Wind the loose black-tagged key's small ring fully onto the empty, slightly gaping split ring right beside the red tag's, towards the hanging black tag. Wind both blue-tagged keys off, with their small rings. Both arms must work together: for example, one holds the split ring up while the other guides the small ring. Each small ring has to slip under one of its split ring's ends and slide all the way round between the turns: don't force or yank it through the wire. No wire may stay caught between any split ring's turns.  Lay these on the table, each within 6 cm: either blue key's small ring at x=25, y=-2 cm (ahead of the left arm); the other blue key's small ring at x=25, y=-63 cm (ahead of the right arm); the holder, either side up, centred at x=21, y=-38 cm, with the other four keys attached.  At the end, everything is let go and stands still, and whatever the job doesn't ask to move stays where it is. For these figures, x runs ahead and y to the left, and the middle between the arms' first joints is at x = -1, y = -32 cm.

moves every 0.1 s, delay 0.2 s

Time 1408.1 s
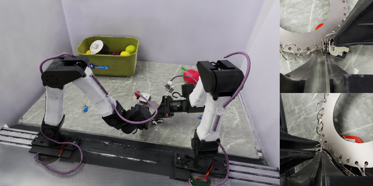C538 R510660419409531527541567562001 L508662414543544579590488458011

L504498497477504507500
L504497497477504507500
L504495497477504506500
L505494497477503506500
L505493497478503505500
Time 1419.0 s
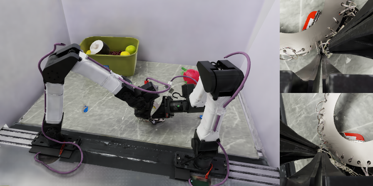C538 R510660418409532526541568561001 L510662415537578550589484458003

R501499503 L496500500516496493500
R501499503 L496500500516496493500
R501499503 L496500500515496493500
R501499503 L496500500515496493500
R501500503 L497500500516497494500
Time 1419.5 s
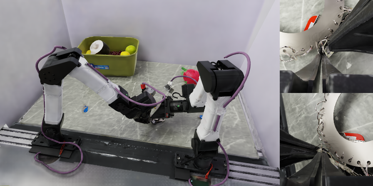C538 R510660418409531526541568561001 L510662414542564565589484458003

R501501503 L497501500517497494500
R501502503 L497502500517497495500
R501502503 L497502499517498495500
R501502503 L497502499516498495500
R501502502 L497502498516498495500
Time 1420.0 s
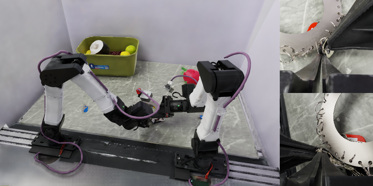C538 R510659418408531526540567562001 L510661414544546577589484458003

R501502502 L497502498516498495500
R501502502 L497502498516499495500
R501502502 L498502497516499495500
R501502502 L498501497516499496500
R501502501 L498501497511500498500
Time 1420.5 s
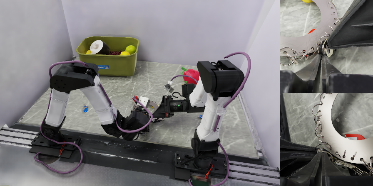C538 R510659418408531526540567562001 L509662414544525586590484458003

R501502501 L498500497507502500500
L498500497503503503500
L498500497502503503500
R501502500 L498501496501503503500
R501502500 L498501496501503503500
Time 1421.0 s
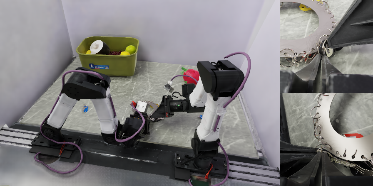C538 R510659419409531527541567562001 L509662414543513589590485459003

R501503500 L499502496501503502500
R501503501 L499502497500502502500
R501503501 L499502498
R502503501 L499502499
R502503501 L499502499
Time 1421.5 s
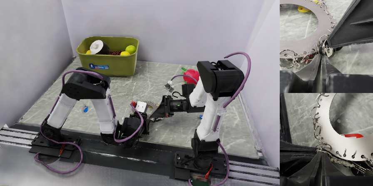C538 R510659418408530526540567563001 L509662413544512589589486457003

R501503501 L499502499
R501502502
R501502502
R501501502
R501501502
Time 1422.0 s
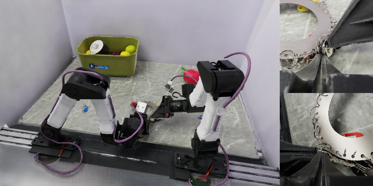C538 R510659418408531526540568562001 L509662413545513588589486457003

R501501502
R501501502
hold
hold
hold
hold
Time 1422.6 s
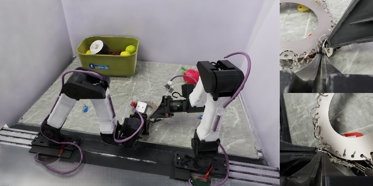C538 R510659418409531526540568562001 L509662413545513588589486457003

hold
hold
hold
hold
hold
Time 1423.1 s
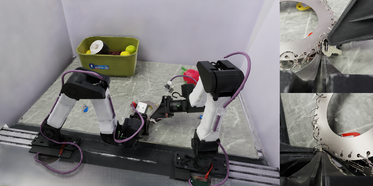C538 R510660419409532527542567561001 L509663413545514588589487457003

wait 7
L500499500500500499509
L500499500500500499509
L501499500500500499507
L504498499
L505498499
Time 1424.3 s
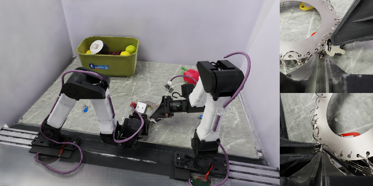C538 R510660419409532527542567562001 L508663413543514589590488458011

L505498498
L505499498
L504499498
L504499499
L504500499
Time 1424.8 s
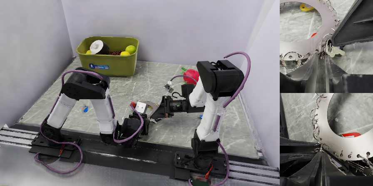C538 R510660418409532527541567562001 L508663413543513589590487458011

L504500499
L503500499
L503500499
L502500499
hold
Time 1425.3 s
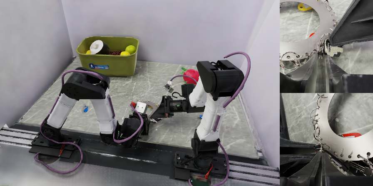C538 R510660418409531526541567562001 L508663413545513589589487457011

hold
hold
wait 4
L499501501496500503500
L499501501492501504500
L499500500488502506500
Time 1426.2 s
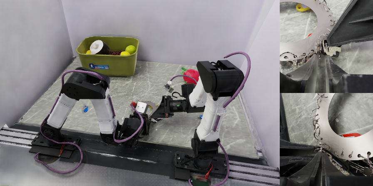C538 R510660418409531526541567562001 L509662413545513588589487457010

L498498501485502506500
L497502503484501507500
L494507502483501508500
L493510502481501509500
L493509502480502509500
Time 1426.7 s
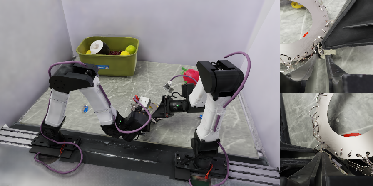C538 R510660418409531526541567562001 L510660413546526585589486456010

L493507502479502510500
L492507501478502510500
L492506501478502510500
L492505500478502510500
L492505500478501510500
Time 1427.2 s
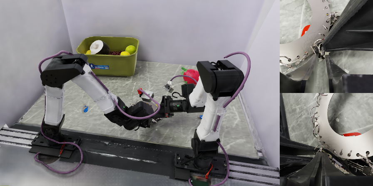C538 R510660418409531526541567562001 L511661414545551574589485456010

L492504500478501510500
L492503500478501510500
L491503500478501509500
L491502499479501509500
L492503499481501508500
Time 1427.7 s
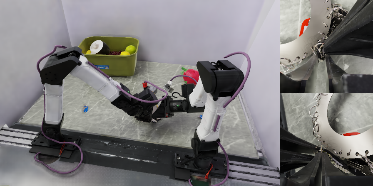C538 R510660418409531526541567562001 L511661415540570559589485457010

L492504499482500508500
L492507499482500509500
L492510499482501510500
L492512499482501510500
L492512499483501510500
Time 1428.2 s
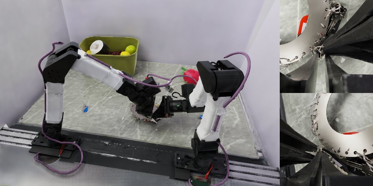C538 R510660418409531526541567562001 L511658416537582543589482459010

L492511499483502510500
L492511498488501508500
L492511498491501506500
L492510498495500505500
L492510498496500505500
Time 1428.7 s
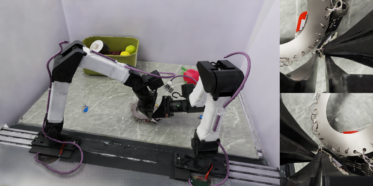C538 R510660418409532526541567562001 L512659417531591527590481461010

L492510500497500505500
L492509500498499504500
L492509500498499504500
L493509500499499504500
L494506500499499503500
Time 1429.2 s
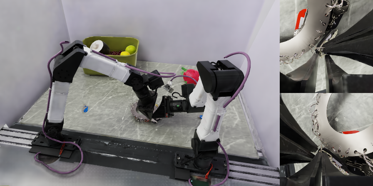C538 R510660418409532526541567562001 L511659417530592525590481461010

L497502500
L498499501
L499498501
L499498501
L499499501
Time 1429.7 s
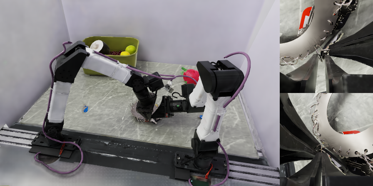C538 R510660418409532526541567562001 L510662416528593524591483461010

L499498501
hold
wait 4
R500500501500497500500 L500499500500497500500
R500500501500495500500 L500499500500495500500
R499500501500492500500 L499498500501492500500
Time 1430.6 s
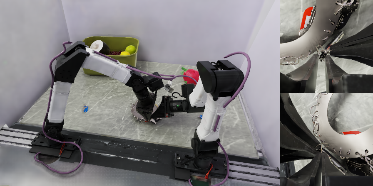C538 R510660418409531526541567562001 L510662416527593524591483462010

R499501500500490500500 L500498501501491499500
R500503498498490500500 L501498501501491499500
R500504496498490500500 L502498500501491499500
R501504495498492500500 L502498499501493499500
R501504494498495500500 L503497499502496500500
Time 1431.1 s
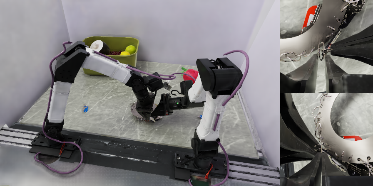C538 R509659420407531519535566567001 L509662417525593526594483470010

R502504494497497500500 L503497498
R502504494496498500500 L503497499
R502504495496499500500 L503497500
R502504495496499500500 L503497500
R501504495496500500500 L502498501
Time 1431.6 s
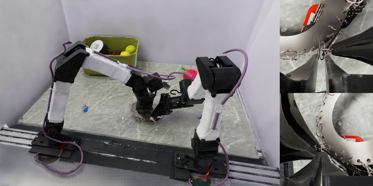C538 R509659420406531515532565569001 L509662417524594526595483475010

R500503496 L502499501
L502499501
L502500501
L502500500
L502501500
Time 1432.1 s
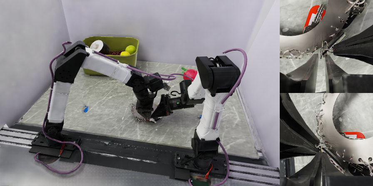C538 R510660419406531513532567567001 L509661417523593528595484475010

L502501500
hold
hold
L502501499
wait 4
L501501500499500499495
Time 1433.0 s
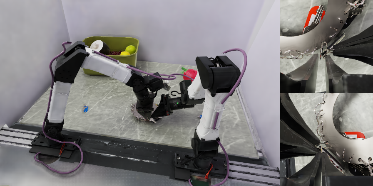C538 R510660419406531513532567567001 L509661417523593529596484475010

L501501500499500499495
L500501500499500500495
L500501498
L500501498
L499501499
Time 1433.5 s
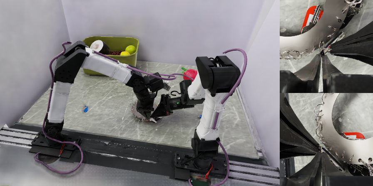C538 R510660419406531514532567567001 L510661417524593529595484474004

L499501499499500500508
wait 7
L499501499504500499500
L499501498509499498500
L499501498513499497500
R500498500501501501500 L497499500517498496500
R500497501 L497498501518498495500
R500497502 L497497501518497495500
R499496502 L497497502518497495500
R499496502 L496497502518497495500
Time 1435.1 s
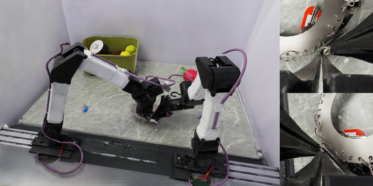C538 R510661418406532514533567566001 L510662416527588540595483472004

R499496502501501501500 L496497501518497495500
R500496503 L496497501518497495500
R500496503501502500500 L496497501518497495500
R500496502 L496497501518498495500
R500496502 L496497501517498495500
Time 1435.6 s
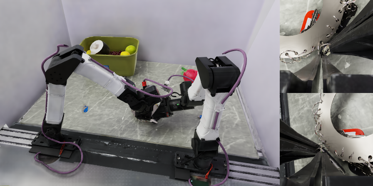C538 R510661418406532514533568566001 L510662415531576557594484470004

R499496502 L496497500517498495500
R499496502 L495498500512498496500
R499497501 L495498500508499498500
R500498501 L496499500504500499500
L496500499
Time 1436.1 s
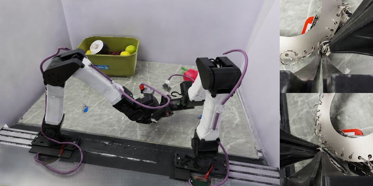C538 R510660418407532516535567565001 L510662415534563570594484469004

L496500498
L495501498
L495501498
L495501498
L495501498
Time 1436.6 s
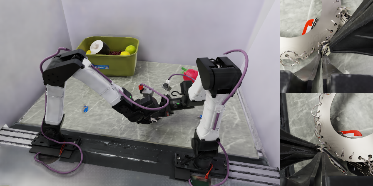C538 R510660419407532517535567566001 L510661415535560572594482470004

L495501498501501503500
L496501499500501503500
L496501499500500503500
L496502499
L497501499
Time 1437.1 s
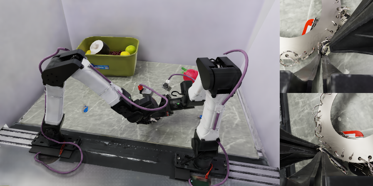C538 R510660419406531516534567566001 L510661415535560572593482469004

L497501500
L498501500
L498501501
L498501501
L498501501
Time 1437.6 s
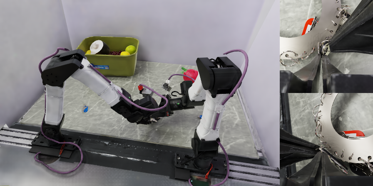C538 R510660418406531516534568566001 L510661415535560572593483469004

L498502501
R500501502 L498502501
L499502501
L499502501
R501501502 L499501501
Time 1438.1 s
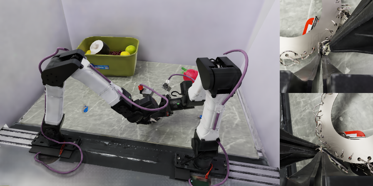C538 R510660418406531516533568566001 L509661415535560572594484469004

R501501502500502499500 L499501500504500499500
R501501502 L499502499509500498500
L499502500513499497500
R501501502501503499500 L499502500516499495500
R502501502501503499500 L500502500517499495500
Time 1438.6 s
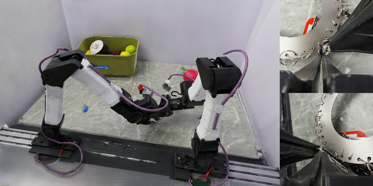C538 R510660418406531515533568566001 L509661414535559573594484469004

R502502502501504499500 L500502500518500495500
R502501503501504499500 L501502500518500495500
R502501503501504499500 L501502501518499495500
R502500503501503499500 L501501501518499495500
R502500503 L500501500518499494500
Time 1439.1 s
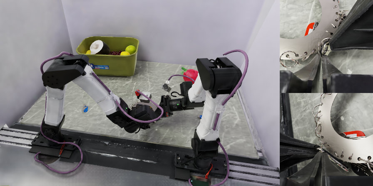C538 R509660418406531517534568565001 L509661413538543582593484466004

R501500502501502500500 L500502499517499494500
L500501498517500494500
L500500498517500494500
R501500500500502500500 L500500498516500494500
L500498499512499494500
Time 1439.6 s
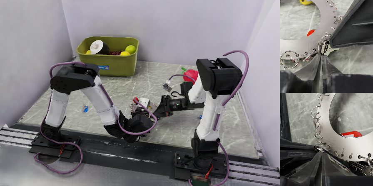C538 R510660419407531520537567565001 L508663413539523589592488463003

R499503494 L505484501507498489500
R498506490495499500500 L506482501503498488508
R498506490495499500500 L505482501501498488500
R498505492496499500500 L504484501501498489500
R499504494497499500500 L503486501500497489500
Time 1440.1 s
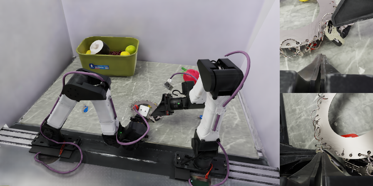C538 R510659420408530523538565566001 L507666412540516590592496460000

R499503496 L503487501500497490500
R499503497 L503490501500498491500
R499503497 L504491500499499492500
R499503497 L504493499499500493500
R499502497 L503496499499500495500
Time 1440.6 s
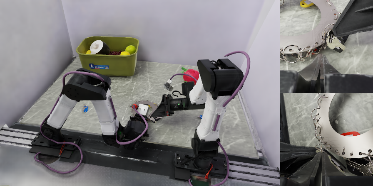C538 R511659420408531523538566565001 L508664413539513591592492462000

R499501498 L503497499499500496500
L502499499
hold
hold
hold
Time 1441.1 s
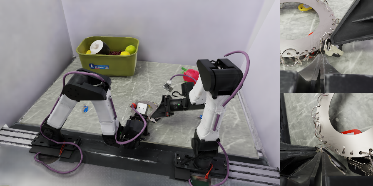C538 R510660419408531522538567564001 L508662413539511591592488462000

hold
hold
L501501500500501500514
L500501500500501501510
L500501500500501501507
hold
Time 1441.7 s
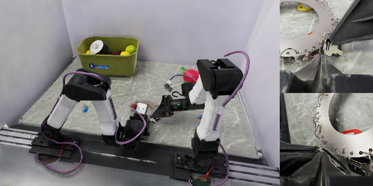C538 R510660419408531522538567564001 L508662413539511591592487462008

hold
hold
hold
hold
hold
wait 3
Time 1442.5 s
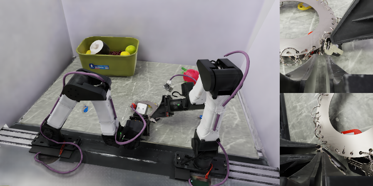C538 R510660419408531522538567564001 L508662413540512591592487462011

hold
L500499501496500502500
L500499501491501503500
L501497501487501504500
L503492501484501503500
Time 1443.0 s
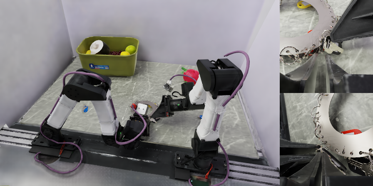C538 R510660419408531522538567564001 L508664412540514591591489461011

L504492503483500503500
L502497503482500504500
L500499503481501506500
L499498503480501506500
L501494503479501505500
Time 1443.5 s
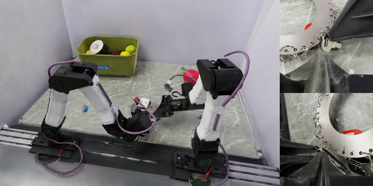C538 R510660419408531522538567564001 L508663412541532585591488460011

L502492503478500505500
L502491502478501505500
L502491501478501505500
L501491501479501505500
L501490501479501505500
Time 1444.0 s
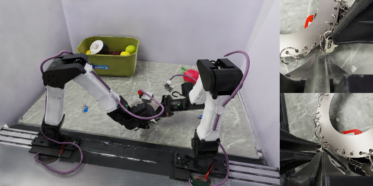C538 R510660419408531522538567564001 L508664414539555574591488461011

L502488501479501504500
L502487501479501504500
L503486501480501503500
L503486501482500503500
L503487502483500503500
